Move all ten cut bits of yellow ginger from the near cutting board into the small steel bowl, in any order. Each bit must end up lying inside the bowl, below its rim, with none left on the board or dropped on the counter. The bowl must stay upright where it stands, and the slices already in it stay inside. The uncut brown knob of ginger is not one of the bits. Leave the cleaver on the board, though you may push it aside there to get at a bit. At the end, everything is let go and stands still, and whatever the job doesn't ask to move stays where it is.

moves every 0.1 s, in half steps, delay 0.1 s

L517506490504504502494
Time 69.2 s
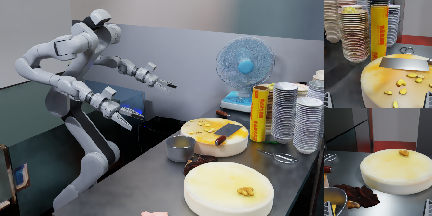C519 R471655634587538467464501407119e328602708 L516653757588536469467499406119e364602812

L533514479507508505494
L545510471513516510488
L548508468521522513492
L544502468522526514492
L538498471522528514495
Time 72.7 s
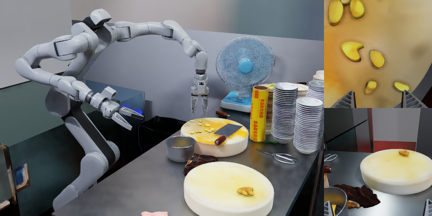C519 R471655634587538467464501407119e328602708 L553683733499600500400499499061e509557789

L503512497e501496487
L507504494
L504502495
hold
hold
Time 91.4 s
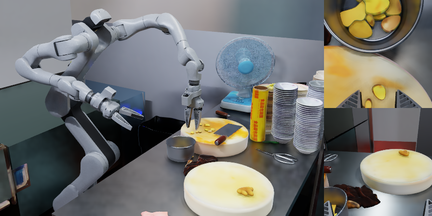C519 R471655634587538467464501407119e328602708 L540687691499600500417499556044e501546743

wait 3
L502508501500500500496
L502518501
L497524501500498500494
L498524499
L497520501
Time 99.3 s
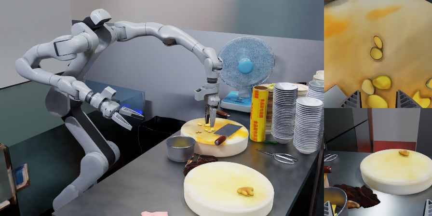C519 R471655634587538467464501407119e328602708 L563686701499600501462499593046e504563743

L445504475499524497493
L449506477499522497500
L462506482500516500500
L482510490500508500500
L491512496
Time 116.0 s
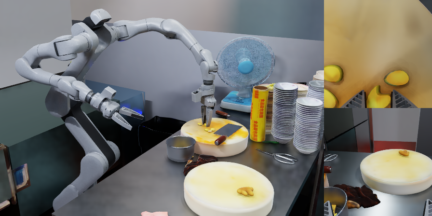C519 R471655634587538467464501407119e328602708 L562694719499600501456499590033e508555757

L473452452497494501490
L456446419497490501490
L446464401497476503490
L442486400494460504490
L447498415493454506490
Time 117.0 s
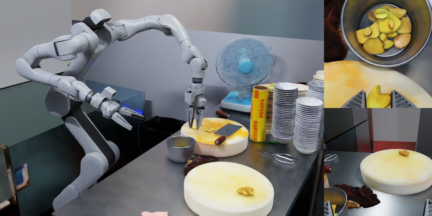C519 R471655634587538467464501407119e328602708 L541684681495599487414502551033e503548748

L444508420492454508490
L439510414495456507490
L441540419498472506490
L445570429501486503490
L460584455501494503490
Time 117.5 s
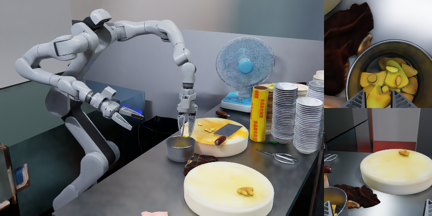C519 R471655634587538467464501407119e328602708 L529687660496598479402500519033e501555739

L474584480
L490564494
L492540494
L497518497500500500515
L498506499500500500515
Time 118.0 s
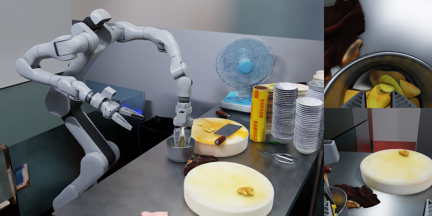C519 R471655634587538467464501407119e328602708 L524702655495598479401499517033e498566732

L500502500500500500513
hold
hold
hold
hold
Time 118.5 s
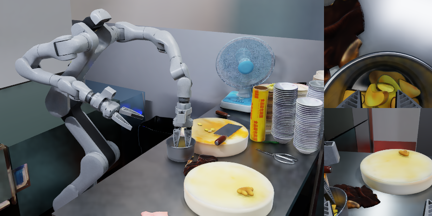C519 R471655634587538467464501407119e328602708 L524702655495598479401499517044e498566732

hold
L500482500
L501462503
L511422520
L519396536
L543422574503494499500
L553460607504490500500
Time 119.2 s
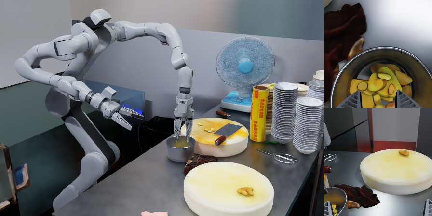C519 R471655634587538467464501407119e328602708 L526689660495598479402499517044e501556739

L559488624511484500500
L557496623515478500500
L553500622517474501500
L553500622518474499500
L555500623516476498500
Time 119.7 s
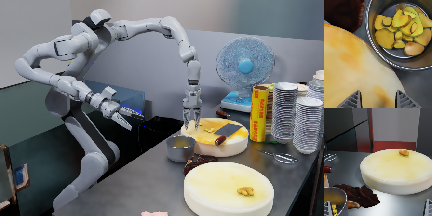C519 R471655634587538467464501407119e328602708 L540687691498600490400498501044e506550753

L554500620513478499500
L546500608508484501500
L545498595504492500500
L532496563
L518496536
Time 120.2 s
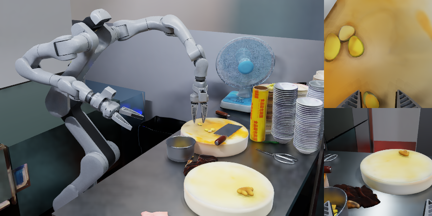C519 R471655634587538467464501407119e328602708 L552689718499600499401499488044e508549762

L507496514
L501496503
L501496498
hold
hold
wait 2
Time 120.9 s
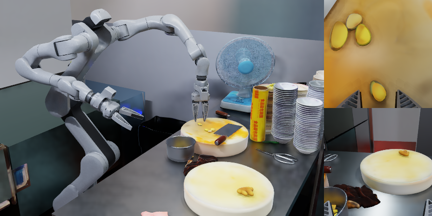C519 R471655634587538467464501407119e328602708 L554689721499600499401499488044e508549765

hold
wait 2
L500508500500500500496
L500514500
L499518502
L500518500
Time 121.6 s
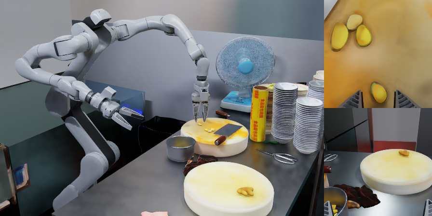C519 R471655634587538467464501407119e328602708 L554689721499600499401499488041e508549764

L502518501
L500516500
L499516502
L500516500
L500512500
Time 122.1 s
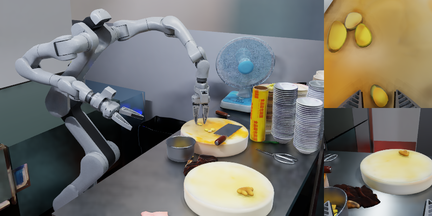C519 R471655634587538467464501407119e328602708 L554692721499600499401499488041e509551764

L499508502502500501460
L499506502502500501460
L497504501500500500482
L497504501500500500482
L497504501500500500482
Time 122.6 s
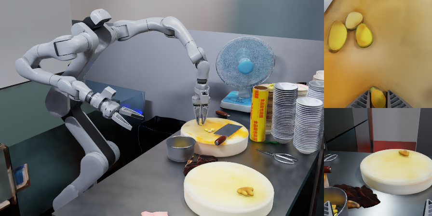C519 R471655634587538467464501407119e328602708 L555693721499600499401499488019e509552763

L497504501
L497504501
L497504501
L497504501
L497504501
L493490495
L491474490
L474456454
L458448424
L444468401496508500490
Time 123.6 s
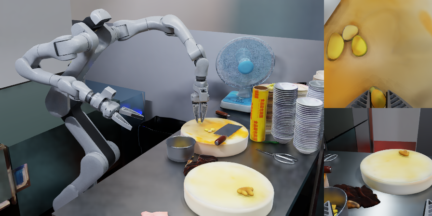C519 R471655634587538467464501407119e328602708 L551687715499600499401499487019e508549761

L439490392491516501490
L432502389488520502490
L429506386486522503490
L427506385483524504490
L428506383484524502490
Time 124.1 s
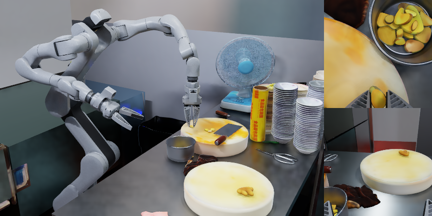C519 R471655634587538467464501407119e328602708 L537683687498599488400499503019e505548752

L431508384487522501490
L433508385488518502490
L443540403493510501490
L450570418
L465584453
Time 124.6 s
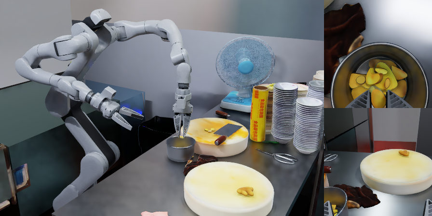C519 R471655634587538467464501407119e328602708 L523688660496598479401499517019e501554740

L477582477
L489562495
L489538495
L494518498500500500514
L496508498500500500513
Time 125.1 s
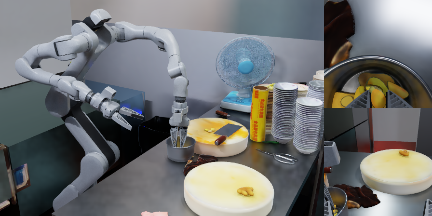C519 R471655634587538467464501407119e328602708 L519702655495598479401499517019e498565733

L498504499500500500512
L498504499
L497504501
L497504501
L497504501
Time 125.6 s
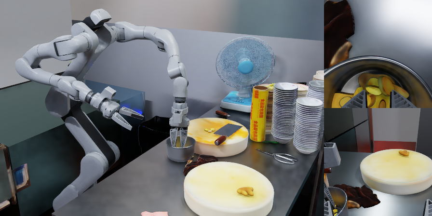C519 R471655634587538467464501407119e328602708 L519702655495598479401499517030e498565732

hold
hold
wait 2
L500480500
L501462503
L518422514
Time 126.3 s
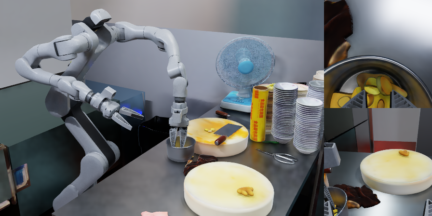C519 R471655634587538467464501407119e328602708 L519701655495598479402499518030e498564733

L534396527
L564420549506516496500
L584460568510532491500
L581482560511538489500
L569488548513542490500
